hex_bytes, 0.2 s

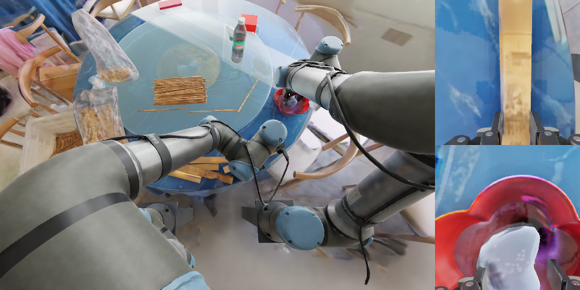R 385 731 513, 0 100 1, 100 0 8, 62. L 150 736 192, 0 100 -1, 35 -1 -94, 30. Camera 763, -1 94 34, 100 1 0

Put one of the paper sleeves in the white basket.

8008008008008008004B98017FF693800800800FFF
